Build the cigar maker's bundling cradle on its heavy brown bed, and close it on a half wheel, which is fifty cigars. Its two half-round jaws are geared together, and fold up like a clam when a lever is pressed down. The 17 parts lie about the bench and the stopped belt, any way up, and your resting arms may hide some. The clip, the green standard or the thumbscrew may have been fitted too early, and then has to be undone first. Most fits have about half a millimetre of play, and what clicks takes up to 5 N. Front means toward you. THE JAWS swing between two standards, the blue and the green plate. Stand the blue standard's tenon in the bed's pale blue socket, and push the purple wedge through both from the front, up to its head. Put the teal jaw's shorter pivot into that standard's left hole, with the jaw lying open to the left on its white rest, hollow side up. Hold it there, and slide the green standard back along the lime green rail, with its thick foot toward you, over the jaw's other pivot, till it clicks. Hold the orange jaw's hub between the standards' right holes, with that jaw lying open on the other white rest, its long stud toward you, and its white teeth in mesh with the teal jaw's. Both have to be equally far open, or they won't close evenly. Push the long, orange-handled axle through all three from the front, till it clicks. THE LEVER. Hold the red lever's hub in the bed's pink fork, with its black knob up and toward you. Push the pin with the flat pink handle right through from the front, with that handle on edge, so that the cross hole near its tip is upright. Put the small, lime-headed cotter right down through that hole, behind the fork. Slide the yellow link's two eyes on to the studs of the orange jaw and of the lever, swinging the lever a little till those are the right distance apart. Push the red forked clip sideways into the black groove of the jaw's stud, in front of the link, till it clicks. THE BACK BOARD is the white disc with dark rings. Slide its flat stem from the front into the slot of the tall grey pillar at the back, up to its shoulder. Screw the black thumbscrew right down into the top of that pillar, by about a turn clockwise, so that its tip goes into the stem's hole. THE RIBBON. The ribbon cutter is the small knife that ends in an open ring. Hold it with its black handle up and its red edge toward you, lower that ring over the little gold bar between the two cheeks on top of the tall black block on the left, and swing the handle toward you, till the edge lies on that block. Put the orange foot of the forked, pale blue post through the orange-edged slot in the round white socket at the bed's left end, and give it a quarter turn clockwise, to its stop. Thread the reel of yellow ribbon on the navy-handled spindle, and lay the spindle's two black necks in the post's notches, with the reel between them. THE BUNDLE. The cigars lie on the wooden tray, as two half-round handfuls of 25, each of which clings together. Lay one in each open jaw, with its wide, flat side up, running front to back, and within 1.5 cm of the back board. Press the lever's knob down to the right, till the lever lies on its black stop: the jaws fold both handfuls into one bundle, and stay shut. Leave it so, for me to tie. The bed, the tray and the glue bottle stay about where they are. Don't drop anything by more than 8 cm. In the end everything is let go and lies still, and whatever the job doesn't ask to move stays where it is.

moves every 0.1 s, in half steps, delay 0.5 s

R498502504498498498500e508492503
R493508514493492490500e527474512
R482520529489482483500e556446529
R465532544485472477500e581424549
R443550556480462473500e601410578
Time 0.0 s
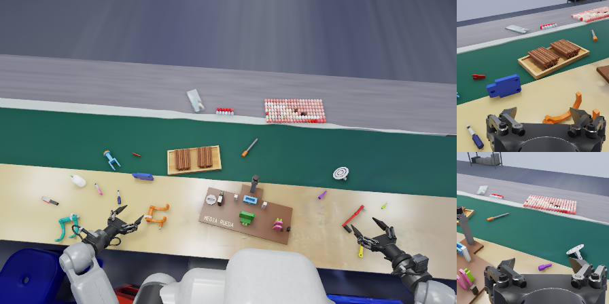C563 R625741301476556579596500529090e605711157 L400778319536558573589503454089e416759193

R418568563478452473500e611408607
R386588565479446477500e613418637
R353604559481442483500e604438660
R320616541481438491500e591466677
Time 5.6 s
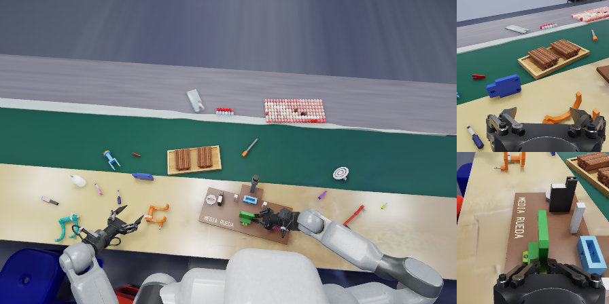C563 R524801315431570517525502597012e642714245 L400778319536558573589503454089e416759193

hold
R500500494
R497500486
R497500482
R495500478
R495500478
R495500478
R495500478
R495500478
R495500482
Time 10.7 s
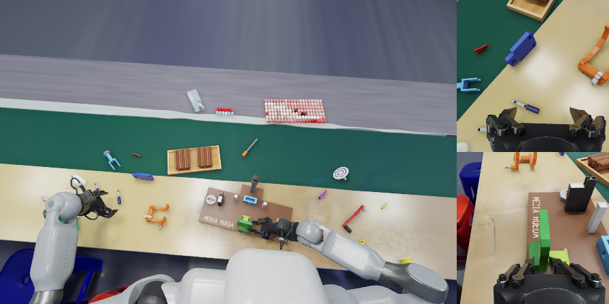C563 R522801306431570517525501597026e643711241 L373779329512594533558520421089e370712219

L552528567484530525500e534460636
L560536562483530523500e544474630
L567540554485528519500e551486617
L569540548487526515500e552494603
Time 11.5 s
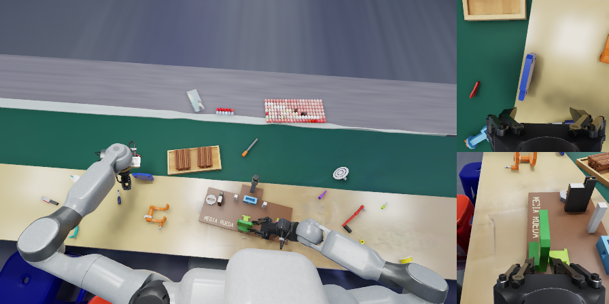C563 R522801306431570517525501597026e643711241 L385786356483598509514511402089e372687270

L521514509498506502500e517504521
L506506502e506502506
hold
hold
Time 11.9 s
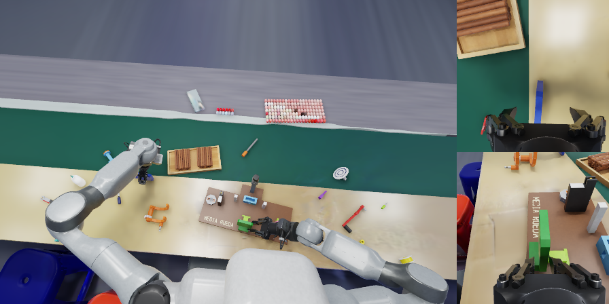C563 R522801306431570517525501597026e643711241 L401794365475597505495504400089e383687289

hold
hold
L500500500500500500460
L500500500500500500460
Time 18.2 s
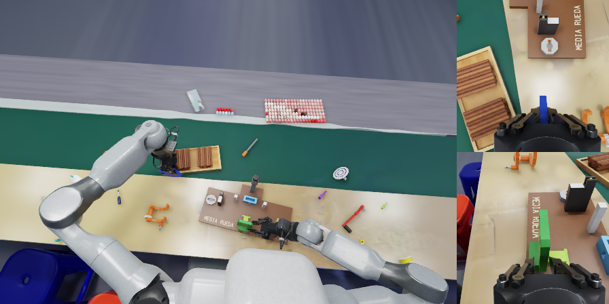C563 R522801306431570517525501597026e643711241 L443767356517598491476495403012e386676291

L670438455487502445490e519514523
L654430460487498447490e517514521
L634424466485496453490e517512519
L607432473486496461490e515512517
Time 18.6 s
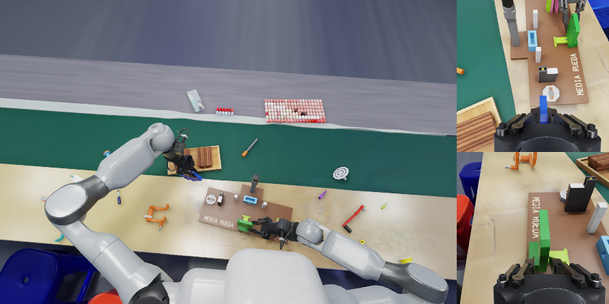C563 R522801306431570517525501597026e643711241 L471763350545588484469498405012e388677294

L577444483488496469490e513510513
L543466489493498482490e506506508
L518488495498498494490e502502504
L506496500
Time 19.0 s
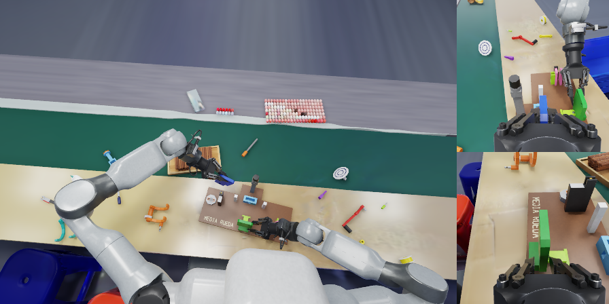C563 R522801306431570517525501597026e643711241 L505750342575562477470501405012e391680298

hold
hold
hold
L506516504500500498490e506508508
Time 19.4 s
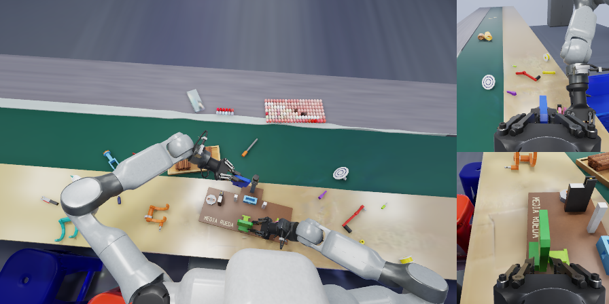C563 R522801306431570517525501597026e643711241 L518740339585546475472500404012e393681300

L523560511498498492490e522532525
L541618512495496486490e539564540
L548658501493496482490e551590545
L549664485491494483490e554598539
L541642477491494485490e548590527
L525594478493496488490e533564514
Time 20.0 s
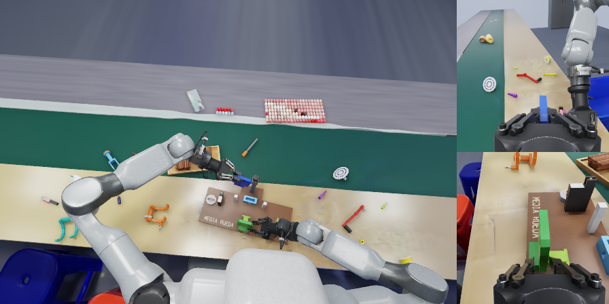C563 R522801306431570517525501597026e643711241 L520742339587544476472501404012e394683301

L510542493e514528505
L502510502
hold
hold
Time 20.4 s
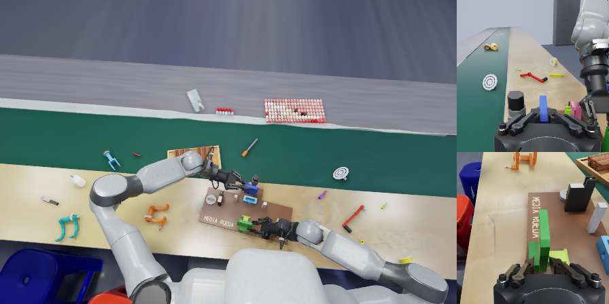C563 R522801306431570517525501597026e643711241 L529770338592531477476501403012e403698309

hold
R506494498 L500498500
R510488497 L498500500
R512486497
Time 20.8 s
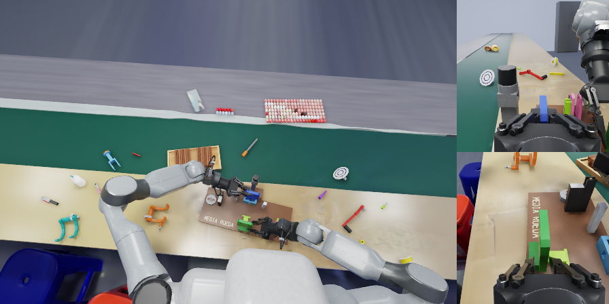C563 R522801306431570517525501597026e643711241 L531779337594527478477499403012e406705310

R508490500 L498500500498500500490e508486507
R506490498 L498502500e511482509
R506488498 L498504500
R508488498 L498504500
R508490500
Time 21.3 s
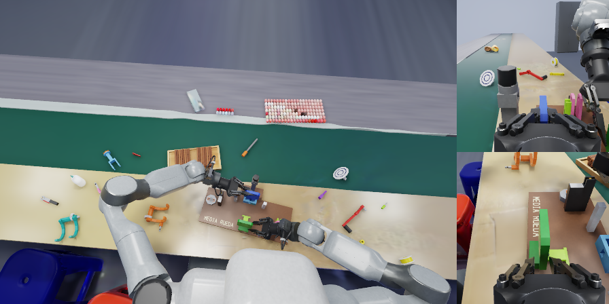C563 R523800305431570517525501597026e644710240 L532778337594527478477499403012e406704310

R506490498
R506490498 L500502500
R506490498 Le510488507
R506492500 L500502500e513486509
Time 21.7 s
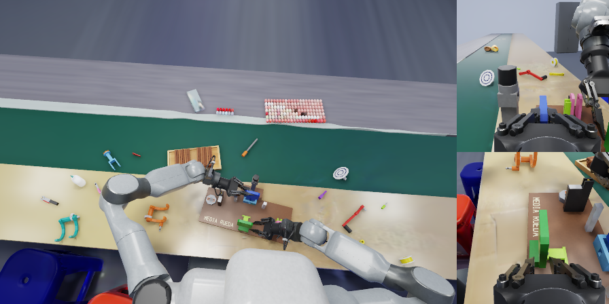C563 R524798305431570517525501597026e644708238 L531779337594527477477499403012e407703311

R504490498
R506490498 L498502502
R506490498 L500502500
R504494500 L500504500
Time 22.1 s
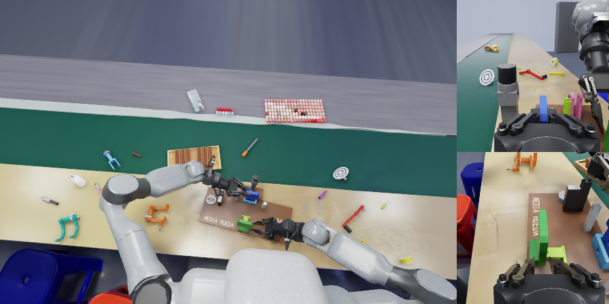C563 R526797304431571517525501597026e645706237 L531779336594527478477499403012e407703311

R500496500 L500506500
R498498500 L500506500
R498498500 L500508500
R498498500 L500508500
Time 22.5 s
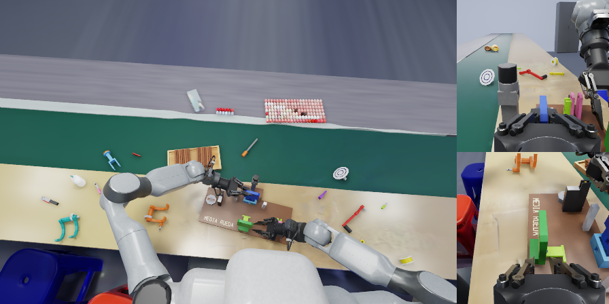C563 R527795304431570517525501597026e645705235 L531779337594527478477499403012e408702312

L498508502
L498506502
L500506502
L500506502
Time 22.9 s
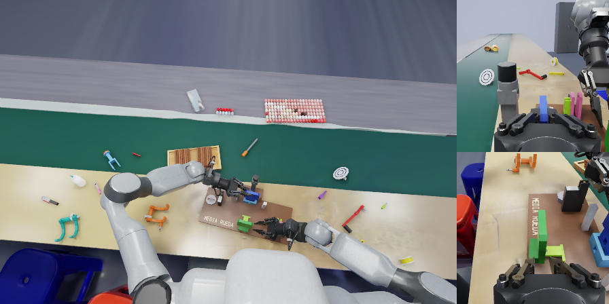C563 R528795304431570517525501597026e645704235 L531780336594527477477499403012e409702312

L500506502
L500504502
L500504502
L500504502
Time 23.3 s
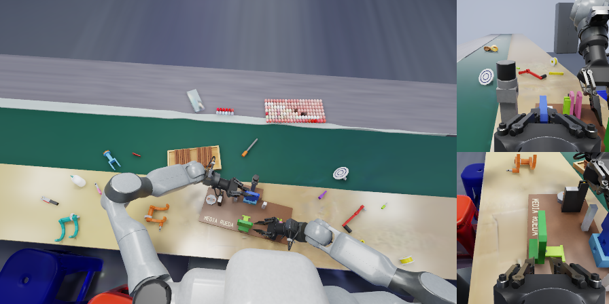C563 R528795304431570517525501597026e645704235 L531780336594527477477499403012e409702312

L500504502
L500506502
L500504502
L500504502
L500504502
L500504502
L498500504
L498496504
L498496504
L498498502
L498500502
L500502502
L500504502
L500506502
L500508504
L498508504
L498504504
hold
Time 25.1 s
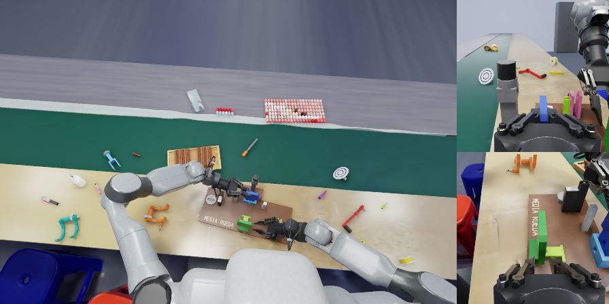C563 R528795304431570517525501597026e645704235 L531780336594527477477499403012e409702312

hold
hold
L500504502
L500508502
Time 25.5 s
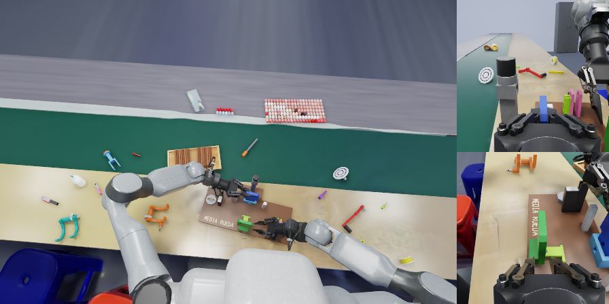C563 R528795304431570517525501597026e645704235 L531782336594527477477498403012e410703313

L500510502
L500510502
L500508502
L500508502
L500508502
L500510502
L500510502
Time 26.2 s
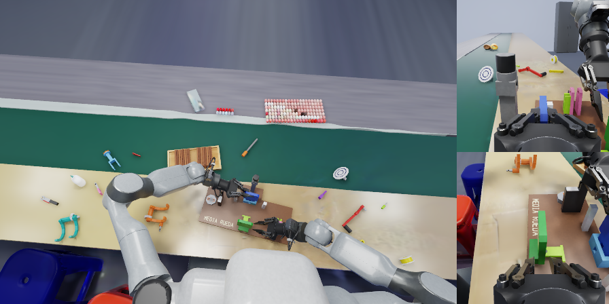C563 R528795304431570517525501597026e645704235 L531783336594527477477498403012e410704313

L500508502
L500506502
L500506502
L500506502
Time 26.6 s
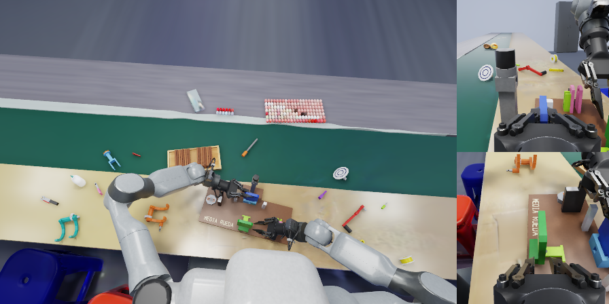C563 R528795304431570517525501597026e645704235 L531785336594527477477498403012e411705313

L500506502
L500506502
L500506502
L500504502
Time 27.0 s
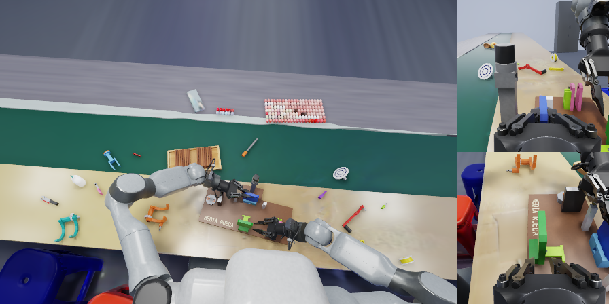C563 R528795304431570517525501597026e645704235 L531786336594527477477498403012e411706313

L500504502
L500506502
L500506502
L500504502
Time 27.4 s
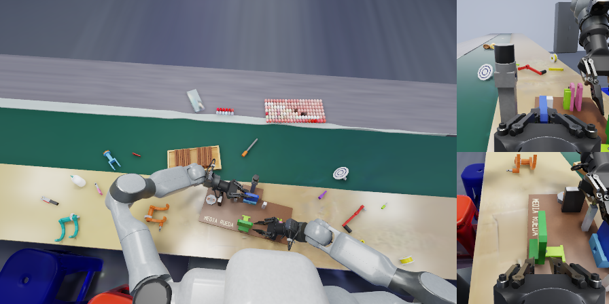C563 R528795304431570517525501597026e645704235 L531786336594526477476499403012e411706313

L500504502
L500504502
L500504502
L500506502
L500506502
L500504502
L500502502500500500516
L500500500500500500516
L500502500498500500513
L502500494
L502500494
L502500492
L502500494
L502500496
hold
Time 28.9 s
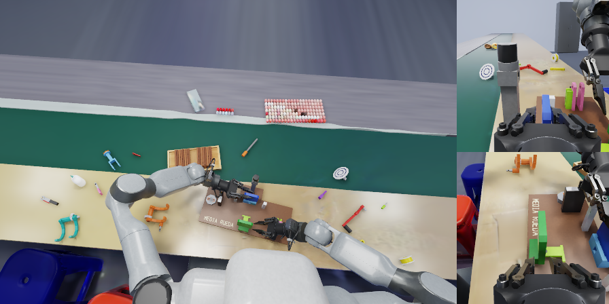C563 R528795304431570517525501597026e645704235 L531787337594527478477499403026e411706313

hold
hold
R504492506502496500500e500496500
R521474523510486495500e502486498
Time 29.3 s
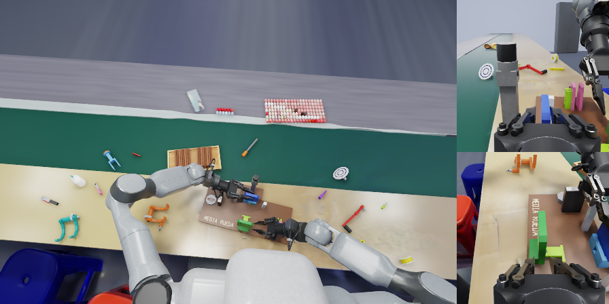C563 R528795304431570517525501597026e645704235 L531787337594526477477498403026e411706313

R547454545519478491500e504476494
R574442560525472484500e503468486
R590440559525472480500e503468482
R587446553523478481500e503474480
R564462538515488485500e501484484
R533484520508496494500e501492490
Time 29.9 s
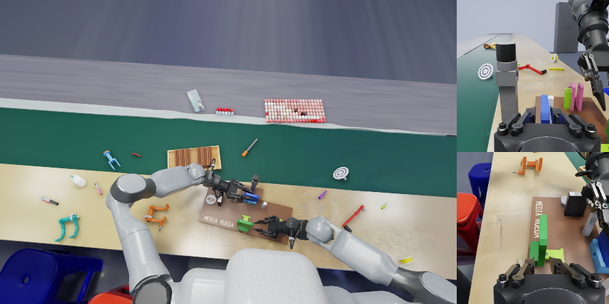C563 R529791305430570514518498598026e645703235 L531787337594526477477498403026e412706313

R513496509
R508504502
R506504502
R506504502
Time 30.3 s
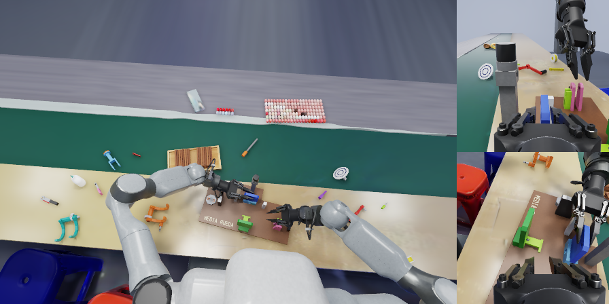C563 R542781313435575512499484599026e646698233 L531787336594526477477498403026e412706313

R506504502
R506502502
R504502502
hold
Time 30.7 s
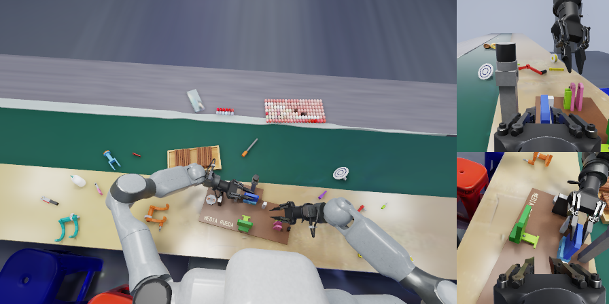C563 R545779315437576513496481598026e646697232 L531787337594526477477498403026e412706313

hold
R506506504502498498500e500502504
R523520517505492490500e499504516
R546542529509482479500e498506532
R569558544514474471500e497506548
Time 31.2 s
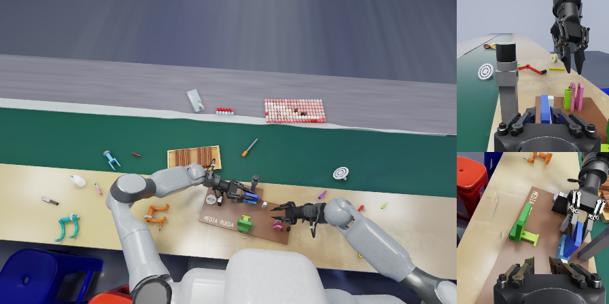C563 R546779315437577513497481598026e646697232 L531787336594526477477498403026e412706313

R598568556516468461500e493500557
R628570562513464451500e492494565
R653562571511462445500e488488571
R671546574508464439500e486480569
R679526571504468440500e486474563
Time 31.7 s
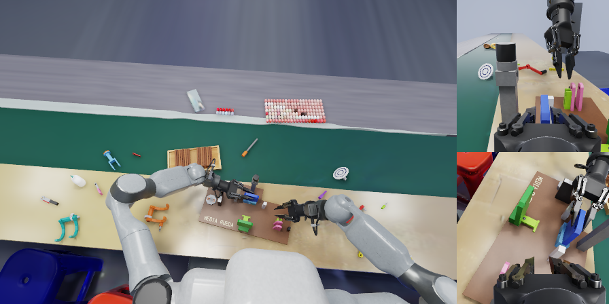C563 R553785319445582512485476596026e646698235 L531787336594526477477498403026e412706313

R664502564503472446500e485472553
R636488554501480456500e488476541
R584486535500490472500e492484527
R531492516501496488500e495492514
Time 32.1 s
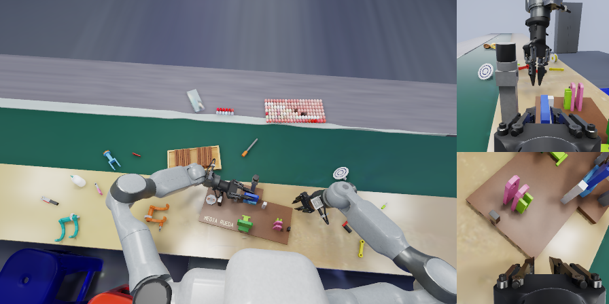C563 R582800330475596509453480586026e644696246 L531787336594526477477498403026e412706313

R504498504
hold
hold
hold
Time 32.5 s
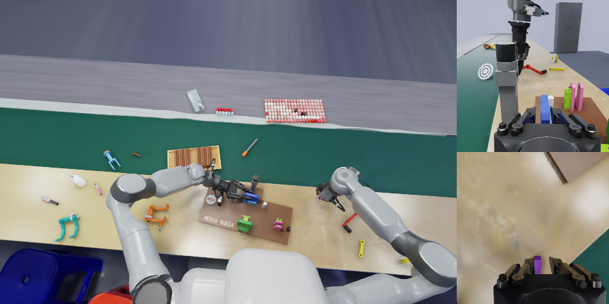C563 R612802341508599509435498576026e642692255 L531787336594526477477498403026e412706313

hold
hold
hold
hold
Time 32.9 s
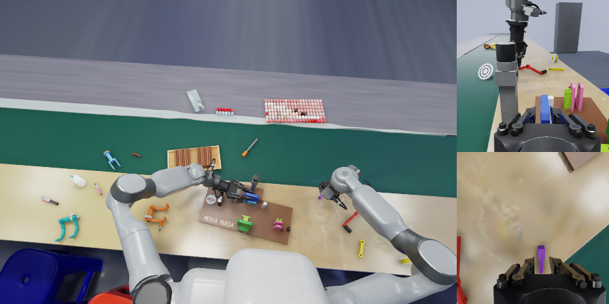C563 R615801342511599509434500575026e642691256 L531787336594526477477498403026e412706313

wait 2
R500512500
R502524502500500498500
R504534498
R504534498498500496500
R504524498
R502520498
R504518500
R506520498
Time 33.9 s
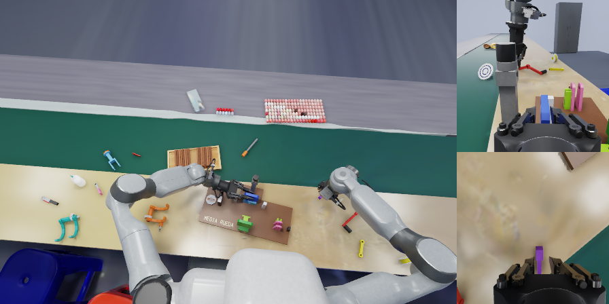C563 R615803342511599510434500575026e641691257 L531787336594526477477498403026e412706313

R504518498
R504516498
R504510498
R504510500
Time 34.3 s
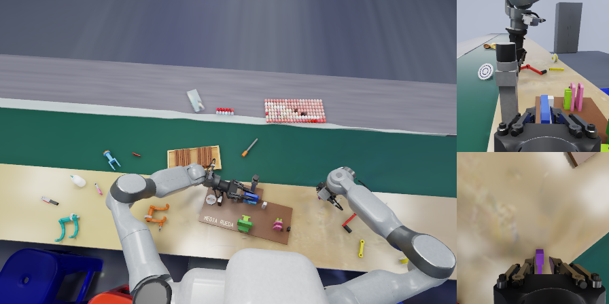C563 R615808343513599509434501575026e641692260 L531787336594526477477498403026e412706313

R504512500
R504514498
R504510498
R504504498
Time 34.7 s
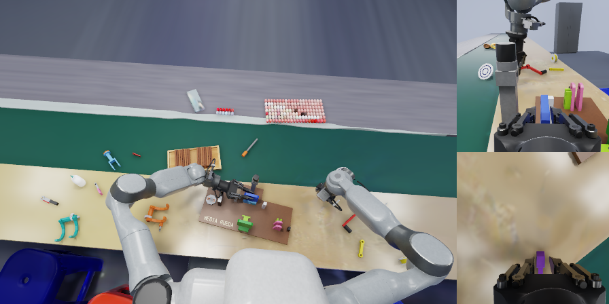C563 R615810343513599509434502575026e640693261 L531787336594526477477498403026e412706313

hold
hold
hold
hold
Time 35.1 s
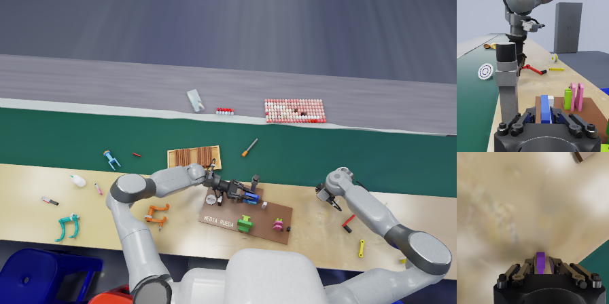C563 R615812343513599509434502575026e640693261 L531787336594526477477498403026e412706313

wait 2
R500500500500500500473
R500500500500500500473
R500500500500500500483
R500500500500500500488
R500500500500500500488
R500500500500500500488
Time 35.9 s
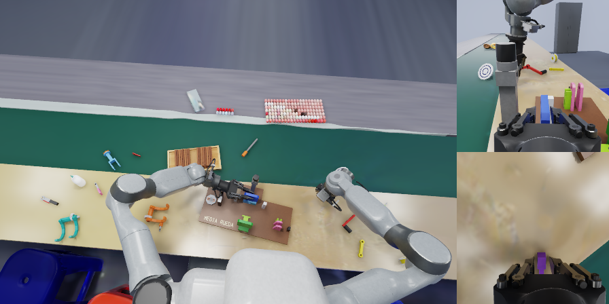C563 R616812343513599509434502575022e640693261 L531787336594526477477498403026e412706313

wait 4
L474492508502500504500e484486493
L409470522507504512500e450450477
L334438538511506521500e411414451
L290412539514504525500e389398423
L293400519511504521500e392408404
L331412494505502516500e414434407
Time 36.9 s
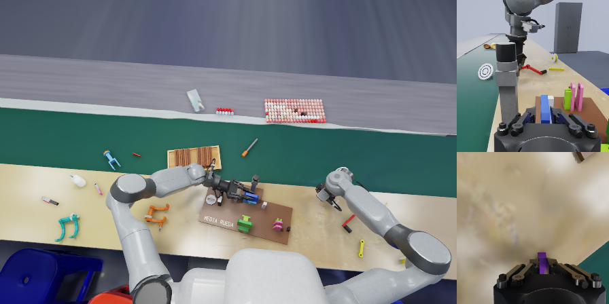C563 R616813343513599509434502575013e640693261 L531787336594527477476498403026e410704312

L395440488503500510500e446462435
L459474492e478486471
L494494496
hold
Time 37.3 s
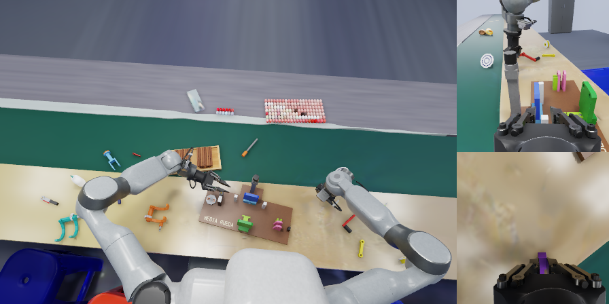C563 R616813343513599509434502575013e640693261 L497774341588541475472500404026e395691302

hold
hold
R472482508500498502490e497496508
R403434524504488502490e490482525
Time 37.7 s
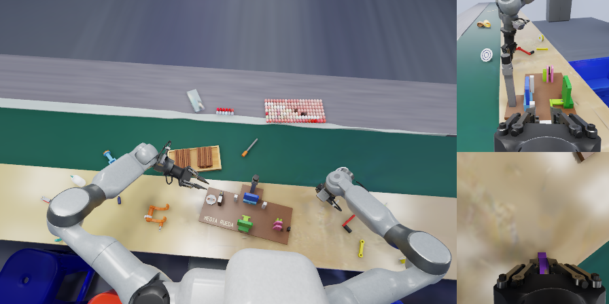C563 R616813343513599509434502575013e640693262 L479764340585547475472501404026e384683290

R318372533508476503490e479462545
R269328518510464501490e470444558
R282324481510460495490e466434558
R331352454507462492490e467438546
R397404458503474492490e476454530
R455456481502488496490e489478513
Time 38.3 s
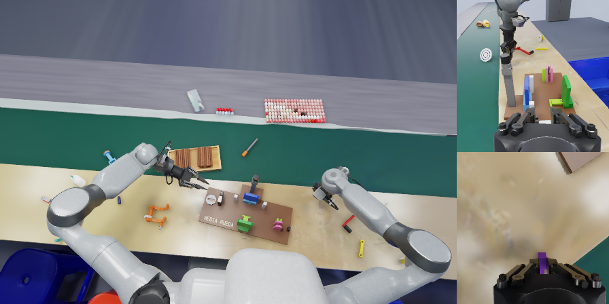C563 R606805344513599509431502573013e639691264 L479764340585547475471500404026e384683290

R486488495
R496498498
R496498498
R496498498
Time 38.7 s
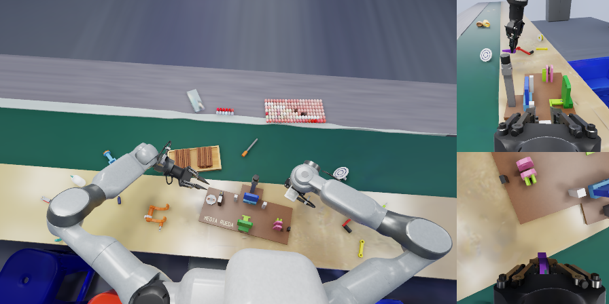C563 R570776339514598517417502555013e633681273 L479764340585547475471501404026e384683290

R496498498
hold
R478498497502496500490e493498510
R423496487504488500490e469492544
R356496467506474500490e433484582
R312500437506464500490e402482608
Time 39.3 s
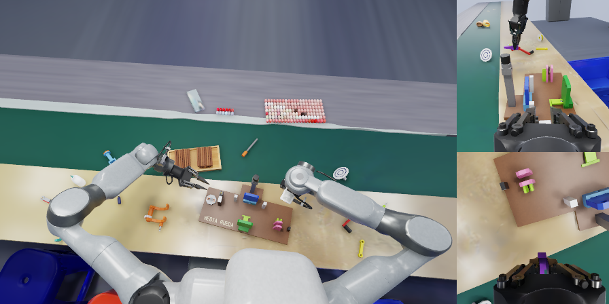C563 R567773338514597518415503553013e632679275 L479764340585547475471501404026e384683290

R306504414504462500490e387486611
R338508406502464500490e392492593
R395508428500474500490e423496559
R454506463498488500490e464500526
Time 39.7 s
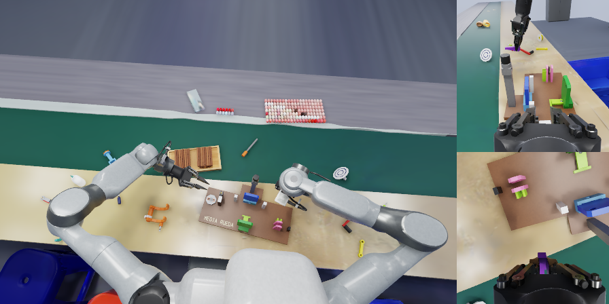C563 R558772336514597520413502549013e627678280 L479764340585547475471501404026e384683290

R487502491
hold
hold
hold
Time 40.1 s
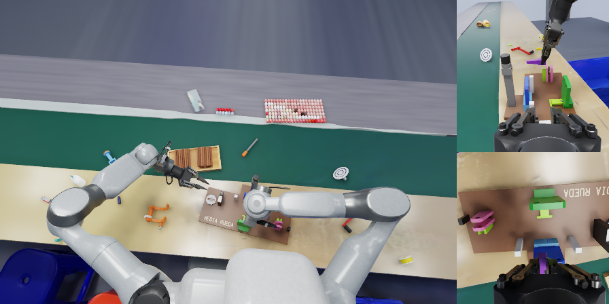C563 R526772322508596526405500530013e610675297 L479764340585547475471501404026e384683290

R498544508e493522510
R497640518500502500490e478572527
R507720510e464612536
R515704481494498496490e468604528
R514608475494496496490e485556511
R503530492
